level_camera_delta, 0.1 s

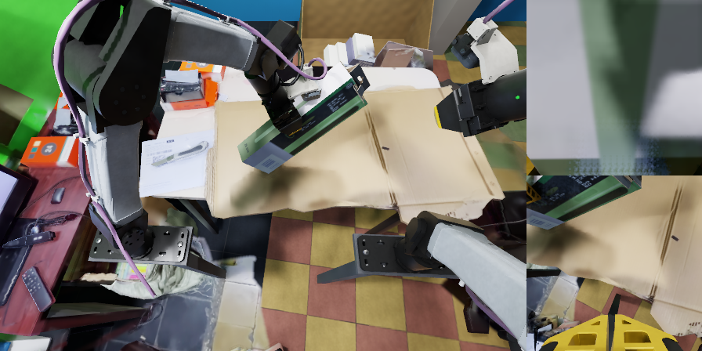R 280 329 259, -22 88 43, 94 7 33, 0. L 53 524 410, 41 91 4, 31 -10 -95, 60. Camera 742, -3 90 43, 100 3 0

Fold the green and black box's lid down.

R500502500507488495500 L505517510500506536487
